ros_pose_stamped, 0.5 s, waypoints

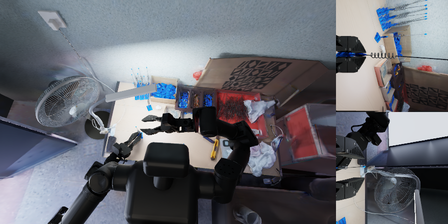R 259 126 303, 3 89 -45, 100 -3 -1, 45. L 253 182 87, 79 -50 -34, -53 -85 0, 8. Camera 37 -10 1157, 34 1 -94, 6 -100 1
right_pose: {position: {x: 0.2591, y: 0.1256, z: 0.3025}, orientation: {x: -0.614, y: -0.590, z: -0.374, w: 0.367}}
right_gripper: {position: 0.0446}
left_pose: {position: {x: 0.2527, y: 0.1816, z: 0.0874}, orientation: {x: 0.788, y: -0.227, z: 0.549, w: 0.160}}
left_gripper: {position: 0.0077}

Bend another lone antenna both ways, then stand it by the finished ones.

right_pose: {position: {x: 0.2591, y: 0.1330, z: 0.2982}, orientation: {x: -0.614, y: -0.590, z: -0.374, w: 0.367}}
right_gripper: {position: 0.0262}
left_pose: {position: {x: 0.2538, y: 0.1816, z: 0.0896}, orientation: {x: 0.787, y: -0.226, z: 0.552, w: 0.160}}
left_gripper: {position: 0.0000}
